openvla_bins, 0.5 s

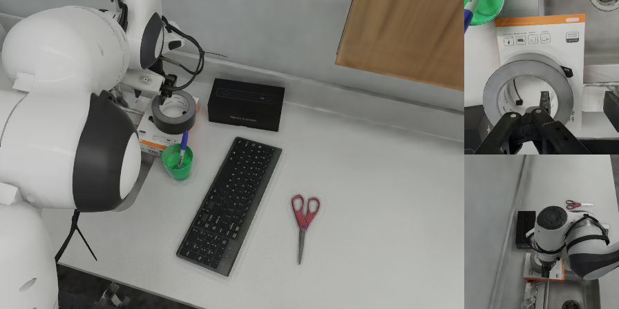R -207 -147 1009, -10 51 86, -95 -30 7, 57. Camera 911, 0 -54 -84

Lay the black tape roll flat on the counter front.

132 124 138 128 127 127 175
